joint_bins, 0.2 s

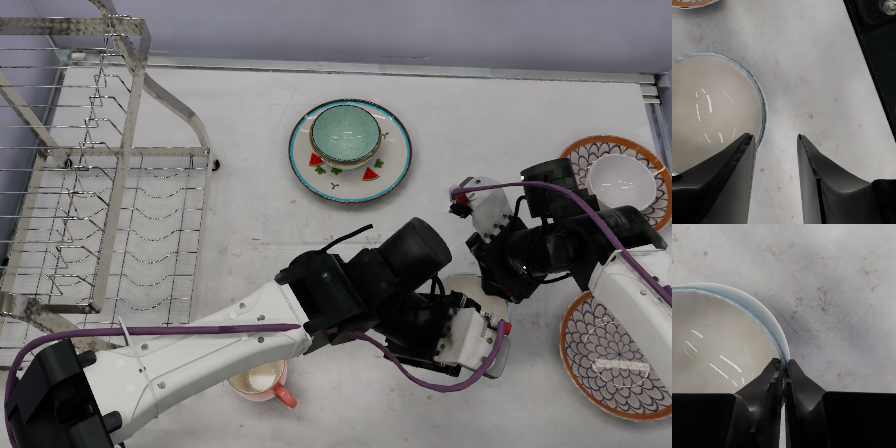R joints 15 86 68 -54 -19 -28, 280 -187 134, 22 39 -89, 74 -66 -11, 3. L joints -58 101 85 -34 34 42, 173 -113 183, -19 -75 -64, -94 33 -11, 31. Camera -9 25 908, 43 0 -90, 3 -100 1

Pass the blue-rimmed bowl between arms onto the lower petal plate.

109 126 128 117 123 107 0 122 117 115 135 124 118 110
